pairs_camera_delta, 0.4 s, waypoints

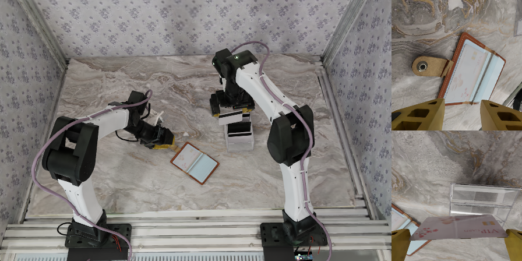R 120 -64 991, 2 47 88, 99 -14 5, 84. L -95 50 1018, 68 44 58, 71 -24 -66, 29. Camera 970, -1 -50 -87

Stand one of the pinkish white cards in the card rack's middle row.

R: position x=+26 y=+4 z=+7 rotation rx=-6.4 ry=+2.5 rz=+3.7 grip=-3 | L: position x=+2 y=+4 z=+0 rotation rx=-1.8 ry=+1.0 rz=-0.1 grip=-1
